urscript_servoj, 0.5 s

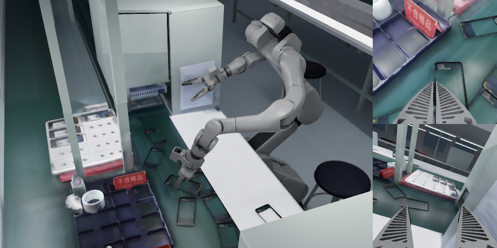R joints -129 -10 9 -163 -7 -16 -3, 342 -270 215, 94 -3 -35, 9 -94 32, 119. L joints -16 62 79 -90 -53 52 -27, 598 271 52, 29 -27 -92, -70 -72 -1, 2. Camera 990 1484 1273, -28 -78 -56, -94 34 0
servoj([-2.2573, -0.1717, 0.1600, -2.8427, -0.1140, -0.2849, -0.0593]) # right
rq_move(3) # right
servoj([-0.2832, 1.0766, 1.3819, -1.5634, -0.9308, 0.9133, -0.4703]) # left
rq_move(250) # left

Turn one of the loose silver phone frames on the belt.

servoj([-0.2714, 1.1124, 1.3699, -1.5860, -0.9588, 0.9176, -0.4465]) # left
rq_move(255) # left
